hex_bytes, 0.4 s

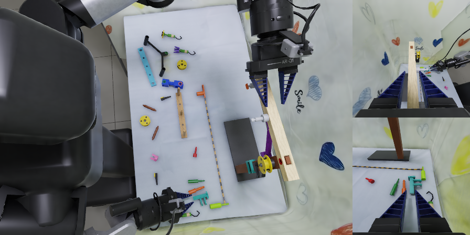R 54 923 -70, 85 47 23, 25 0 -97, 25. L 236 508 183, 15 44 -88, -99 0 -17, 40. Camera 970, 0 96 27, 100 0 0

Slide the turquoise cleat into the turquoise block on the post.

80480A8018037FF7FEC368008008008008008009A6
